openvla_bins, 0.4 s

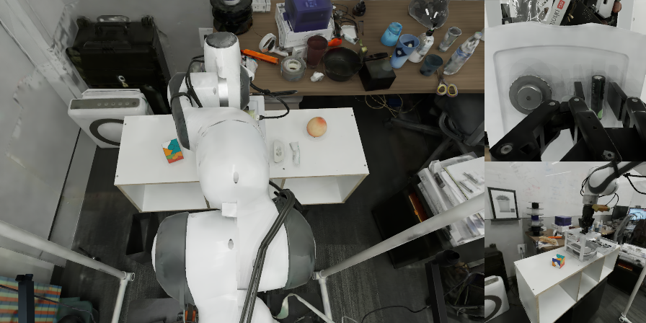R -48 -111 982, -1 46 89, -100 2 -2, 32. Camera 1315, 0 -46 -89

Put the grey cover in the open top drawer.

146 118 106 129 116 107 94
